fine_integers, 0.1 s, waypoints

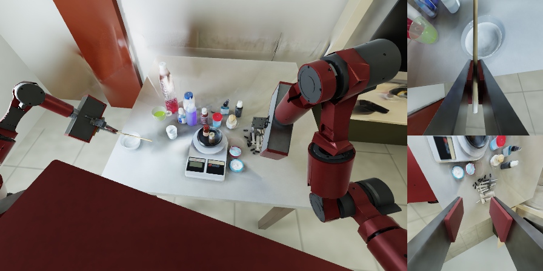R 455 -43 270, 38 3 -93, 92 6 38, 36. L 416 526 74, 29 -48 -82, -95 -5 -30, 5. Base. Head 20 54. Camera 93 23 711, 55 19 -81, 34 -94 1
45506,-4278,27045,19461,20815,4122,3565,41599,52618,7437,20074,-20617,8683,468,0,0,0,3404,9494

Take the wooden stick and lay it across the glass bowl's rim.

45517,-4246,26989,19476,20897,4119,3407,41562,52690,7187,20127,-20581,8700,0,0,0,-3,3342,9421
